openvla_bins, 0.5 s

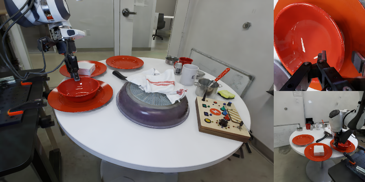R -276 -55 649, 19 96 19, -57 -5 82, 50. Camera 365, 7 -85 -52

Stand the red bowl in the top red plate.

123 58 103 128 128 128 217
